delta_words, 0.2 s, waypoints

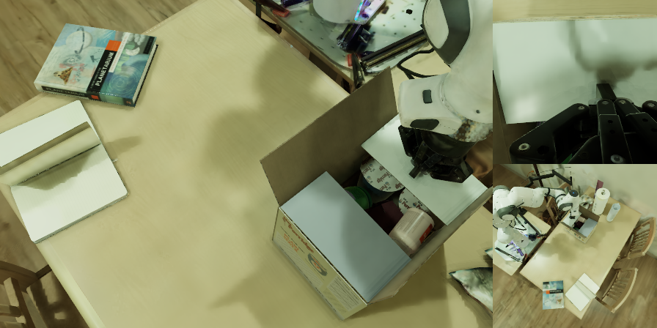R 289 641 312, 1 100 0, 63 0 -78, 0. Camera 833, 0 89 45, 100 0 0

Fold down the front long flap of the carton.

R up 20 near 3 tipaway 0 open 1
